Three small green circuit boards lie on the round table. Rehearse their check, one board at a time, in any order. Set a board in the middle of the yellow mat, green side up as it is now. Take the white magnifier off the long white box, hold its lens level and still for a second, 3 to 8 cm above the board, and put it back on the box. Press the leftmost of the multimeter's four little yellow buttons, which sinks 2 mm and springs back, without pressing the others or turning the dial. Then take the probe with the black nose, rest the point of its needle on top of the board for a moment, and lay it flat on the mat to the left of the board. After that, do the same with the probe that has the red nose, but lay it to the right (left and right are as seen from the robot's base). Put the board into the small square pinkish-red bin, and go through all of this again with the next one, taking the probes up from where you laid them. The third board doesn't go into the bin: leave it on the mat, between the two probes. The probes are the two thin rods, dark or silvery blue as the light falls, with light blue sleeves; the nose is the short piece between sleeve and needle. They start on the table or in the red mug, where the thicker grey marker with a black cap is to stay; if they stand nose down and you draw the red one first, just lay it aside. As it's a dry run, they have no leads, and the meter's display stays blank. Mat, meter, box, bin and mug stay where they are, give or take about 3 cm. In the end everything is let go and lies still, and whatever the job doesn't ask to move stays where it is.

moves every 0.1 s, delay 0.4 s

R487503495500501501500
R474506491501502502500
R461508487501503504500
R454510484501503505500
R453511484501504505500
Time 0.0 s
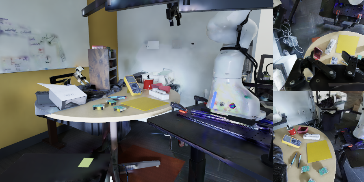C513 R561459544518598503435515425088e599395433

R454512485501504505500
R455512486501505505500
R455512486502505506500
R455512486502505506500
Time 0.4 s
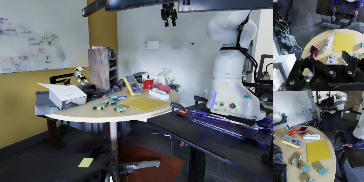C513 R551461541516599503434513426088e598395433

R456511485501505506500
R456511485501505506500
R455511485501505505500
R455511485501505505500
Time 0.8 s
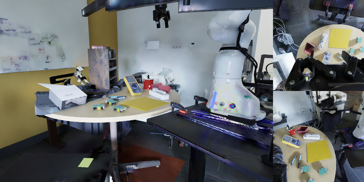C513 R538464536512599504432511428088e596395433

R454511485501505505500
R454511485501505506500
R455511486501505506500
R455511486501505506500
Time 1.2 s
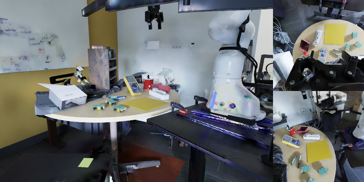C513 R525466531508600505429509430088e594395434

R455510486501505506500
R455510485501505505500
R454510485500505505500
R467506490500504504500
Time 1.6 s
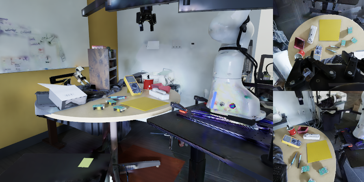C513 R512469527504600506427507432088e591395436

R468505492500503504500
R470503494500504504500
R470503494500504504500
R476502495500503504500
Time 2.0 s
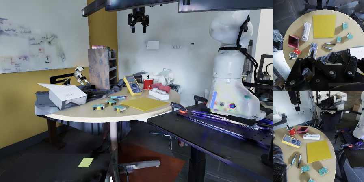C513 R500473522500600507424505435088e589396437

R479502496499503503500
R481501497499503503500
R481501497499503503500
R482501497500502503500
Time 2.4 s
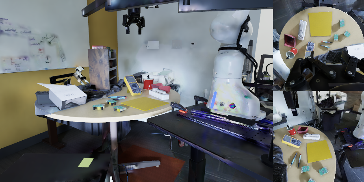C513 R492474519498600508423503436088e586396438

R483501497500502503500
R484500497500502503500
R485500497500503503500
R485500497499503502500
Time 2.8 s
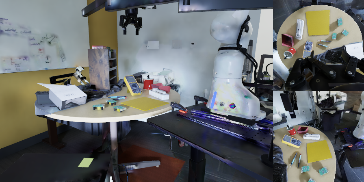C513 R488475518497600507422502437088e585396439

R488500498499502502500
R490499499
R492499500
R493498500
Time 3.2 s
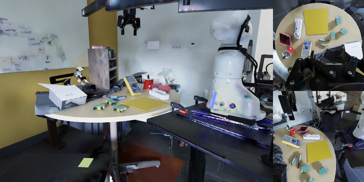C513 R486476517496600508422502437088e584396440

R494498499
R494498499
R495499499
R496500500
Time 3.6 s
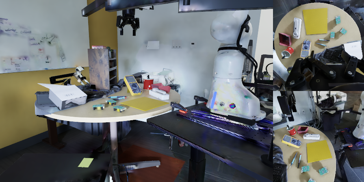C513 R484476517495600508422501437088e583396440

R498500500
hold
hold
hold
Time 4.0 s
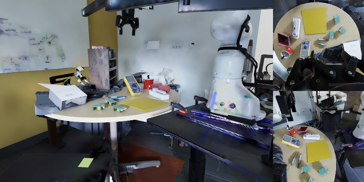C513 R483476517494600507421500438088e583396441

hold
R497510489500499500483
R494520479500498499483
R493531470499497499485
R494538466499496499495
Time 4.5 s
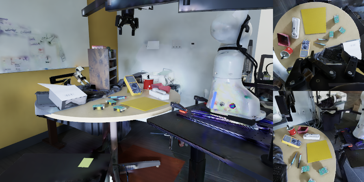C513 R482476517494600507421500439088e583397441

R496540466499496499500
R498540468500496499500
R498540469500496499500
R498540469500496499500
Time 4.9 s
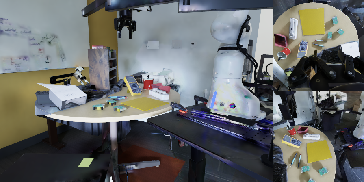C513 R480481511494600506422499437071e582397440

R499541470500496499500
R499541471500496499500
R499542473500496499500
R499542474500496499500
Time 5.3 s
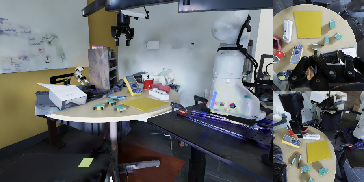C513 R477492502495600505425499434070e581397440

R500543476500496498500
R500544477500496498500
R500544478500496498500
R500545480501496498500
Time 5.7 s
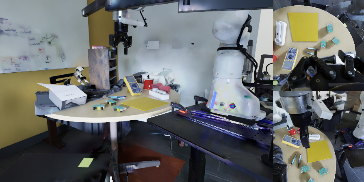C513 R474504493495600504428499431070e578397440

R500546482501495498500
R500546483502495498500
R501547485502495498500
R501548486502495498500
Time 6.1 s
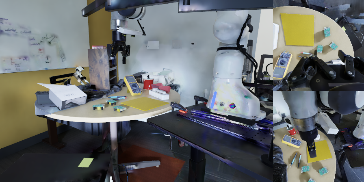C513 R472517485496600501430498428070e574399443

R501548487501495499500
R501549488501495499500
R502549490501495498500
R502549492501494498500
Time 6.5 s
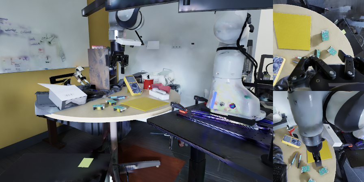C513 R471530479497600500433498426070e567401446

R503535496501495499500
R502532499501496499500
R502529502502496499500
R502527503502496499500
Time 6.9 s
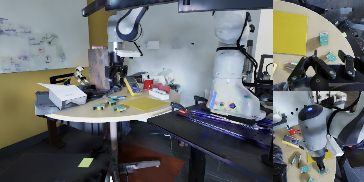C513 R470543475498600500435498424070e561405450

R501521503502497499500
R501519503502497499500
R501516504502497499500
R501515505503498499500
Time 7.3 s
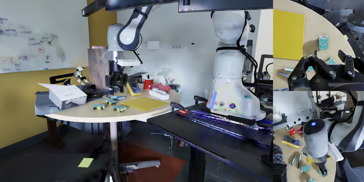C513 R470555472499600498438498421070e554409454

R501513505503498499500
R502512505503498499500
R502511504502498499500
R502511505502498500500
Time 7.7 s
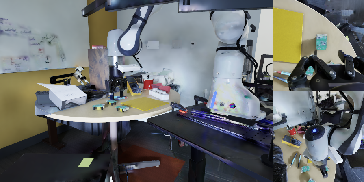C513 R470560472499600498439498421070e551412456

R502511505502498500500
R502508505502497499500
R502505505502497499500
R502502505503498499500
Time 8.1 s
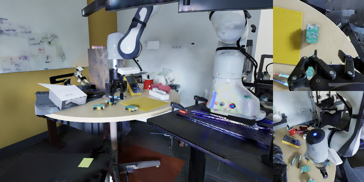C513 R470564472500600498439498421070e548414457

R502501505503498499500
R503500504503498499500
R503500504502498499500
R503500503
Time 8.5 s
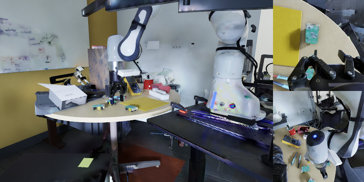C513 R470566472499600498439498421070e547416458

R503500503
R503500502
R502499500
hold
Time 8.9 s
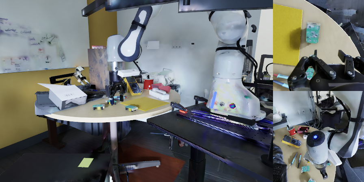C513 R470566472500600499440499420070e547416458

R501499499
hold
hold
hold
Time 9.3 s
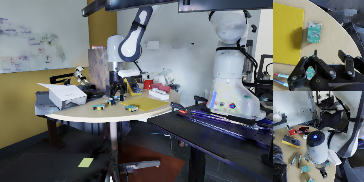C513 R470566473500600500441500419070e547416458

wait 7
R512497501500502500500
R522495502500504501500
R522495502500504501500
R525493503500504501500
R523493502500504502500
R522494502500505503500
R517495501500504503500
R515497500500504503500
R512499500500503503500
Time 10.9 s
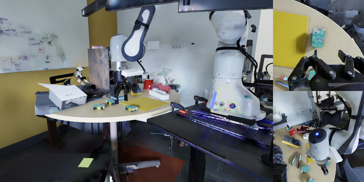C513 R477566474502600500438501421070e549414457

R510500500500503503500
R509501500500503503500
R509501501500503503500
R508501501500503503500
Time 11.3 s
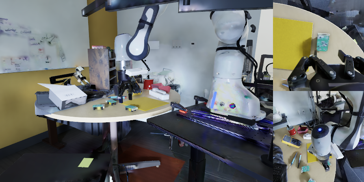C513 R482565475503600500436502423070e552411456

R507500501500503503500
R504499500500502503500
R501498500500501503500
R499498500499501503500
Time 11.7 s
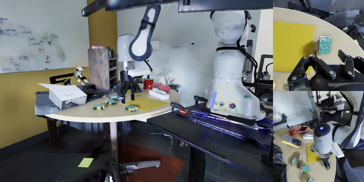C513 R485566475503600500434502425070e553411456

R498498500499501503500
hold
hold
hold
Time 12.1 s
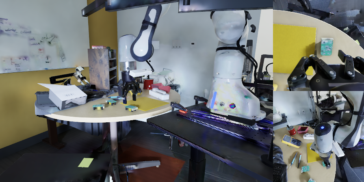C513 R487566475503600500433502426070e553410456

hold
hold
hold
hold
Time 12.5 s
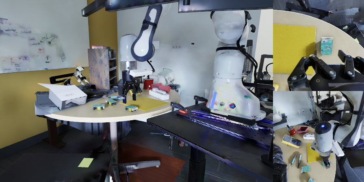C513 R487566475501600500431500427070e554410456

hold
hold
R502510498
R504519496500499500500
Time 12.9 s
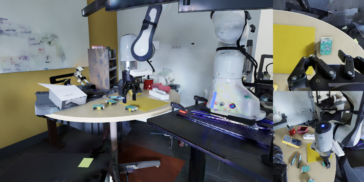C513 R487566475500600500432500427070e554410456

R505527496
R504533497
R502527499
R500520501
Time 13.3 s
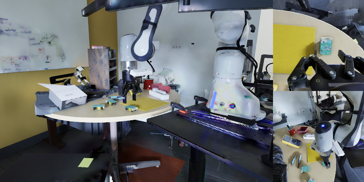C513 R487566475500600499432500426070e554410456

R498512502
R496508504
R496506504
R496506503
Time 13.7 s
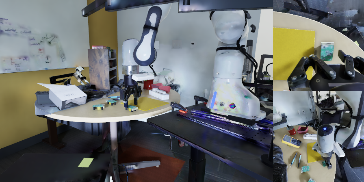C513 R489571473500600498433498426070e551413458

R496505502
R497504501
R498502500501501500460
R500500500500501500460
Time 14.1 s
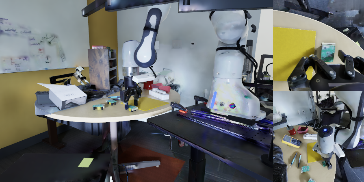C513 R489573473500600499434499425070e550414458

R501499500500500500460
R501498500500500500460
R501498500500500500460
R501499500500500500460
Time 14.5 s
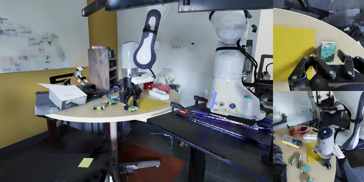C513 R488575474500600500433500426063e548415458

R501485500500500500460
R502472501500500500460
R508466510500501500490
R517463519
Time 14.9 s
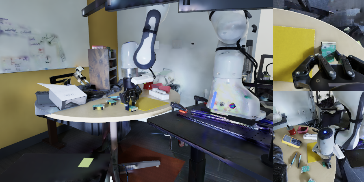C513 R488575474500600500433500426043e548415458

R526469527499502499490
R532476532
R534483533498501498490
R533488532
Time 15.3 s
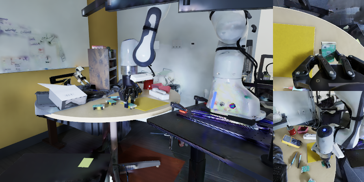C513 R486570476499600501432500426043e551413458

R531492530498500498490
R530494530498500499490
R530497530498501499490
R530499532
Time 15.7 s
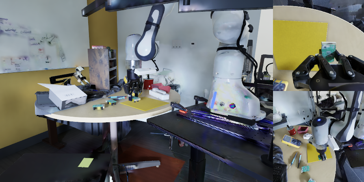C513 R493564487499600502430500429043e558409459

R528503530
R524506526498500499490
R519508520
R512513513
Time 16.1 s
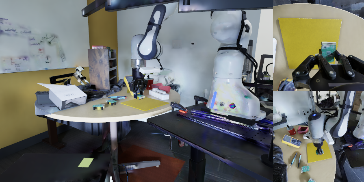C513 R500564498499600501428500431043e561409463

R505516507
R501517505
R499516503
R499512504
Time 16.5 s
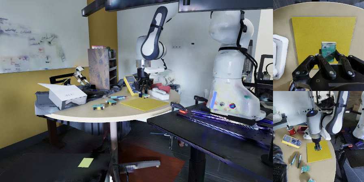C513 R507565507500600501426501432043e563409466

R499511503
R499510503
R499509502
R499509502
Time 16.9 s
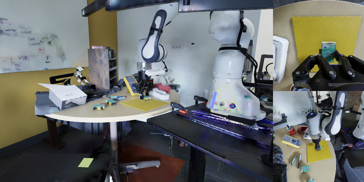C513 R509569508501600500426501433043e562411468

R499508502
R499506502
R499504502
R499503502
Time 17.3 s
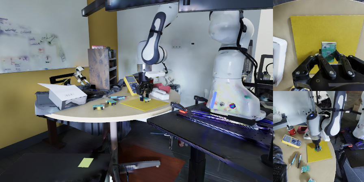C513 R509572508500600500426500433043e560413470

R499502502
R499501502
hold
hold
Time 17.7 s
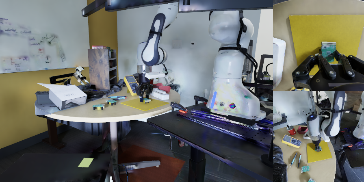C513 R509573508500600500426500433043e560414471

hold
hold
hold
R500500499500501500519
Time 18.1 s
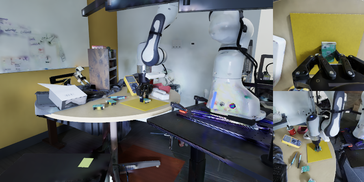C513 R508573509500600500428500431043e559414471

R500499500500501500519
R500499500500501500519
R500499500500501500512
R501485501
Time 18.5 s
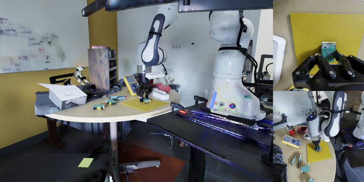C513 R508573509500600500428500431043e559414471

R501471501500502500500
R507461507500504500493
R514454512499506499493
R523456518499507499495
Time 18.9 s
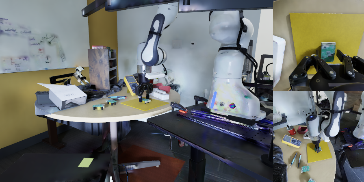C513 R508573509500600500427500431062e559414471

R530460522499507499500
R534468524499507499500
R536474525498508498500
R536479525498508498500
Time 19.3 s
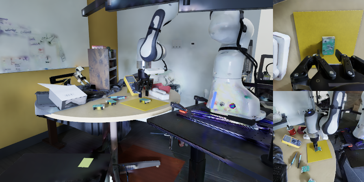C513 R508566513499600501424500435055e563411468

R535482527498508498500
R533484530498507498500
R532486532498507499500
R532489533498508499500
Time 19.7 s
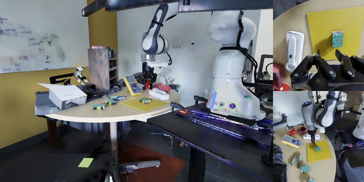C513 R515557522498600501419499441055e570407466

R532491533498508499500
R523494522498505498500
R520498520498505498500
R516502517498504499500
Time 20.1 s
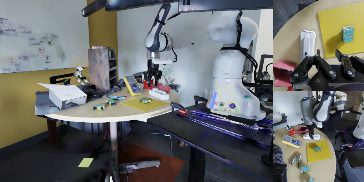C513 R524554533499600501414500448055e573406467

R516504517498504499500
R514505514497503499500
R512508510497503499500
R508511507497502499500
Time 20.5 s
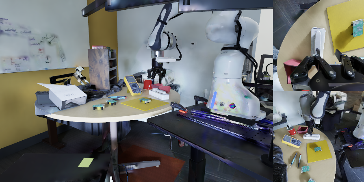C513 R531552541499600502411500454055e576406468

R506512504497502499500
R505512503
R505511504
R505510505
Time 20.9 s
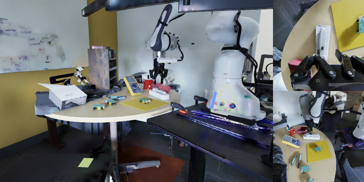C513 R535553545499600502410500457055e576407471

R505510505
R504508505500501500500
R503506504
R502504503
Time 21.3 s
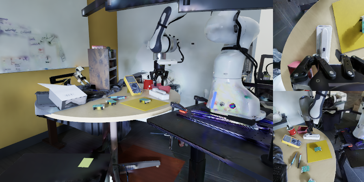C513 R536556546500600500409500458055e575409473

R502502502
R502501502
R502501502
R501501501
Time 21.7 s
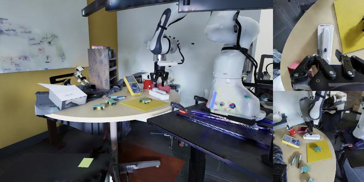C513 R536558546500600500409500459055e574410475

hold
hold
hold
hold
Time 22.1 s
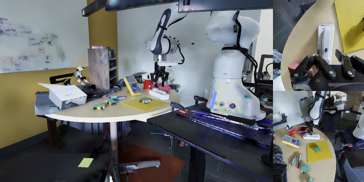C513 R537559547500600500409500459055e574410475

hold
hold
hold
hold
R500507501500496499500
